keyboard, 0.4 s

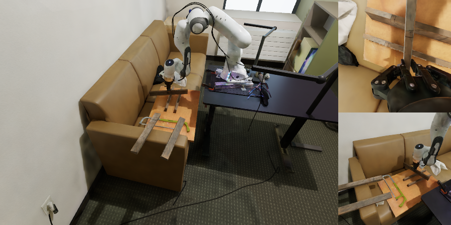R -7 1036 1406, -3 97 22, 8 22 -97, 23. Camera 1197, 0 68 73, 100 0 0

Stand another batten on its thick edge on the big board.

> a14 w7 i1 q16 x23
